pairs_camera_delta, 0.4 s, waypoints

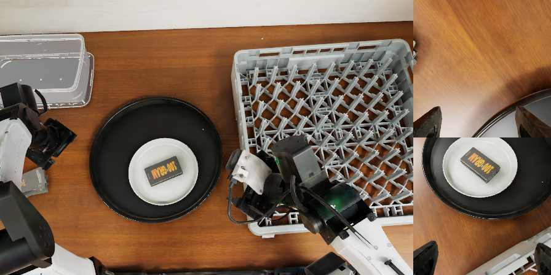R 71 97 723, -59 1 81, 43 -84 33, 78. L -373 32 871, -5 25 97, 58 -78 23, 60. Camera 900, -2 -37 -93

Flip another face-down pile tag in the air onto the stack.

R: position x=+0 y=+0 z=+0 rotation rx=+0.0 ry=-0.1 rz=+0.0 grip=+1 | L: position x=-108 y=+42 z=-5 rotation rx=+1.5 ry=-13.4 rz=-46.7 grip=-1
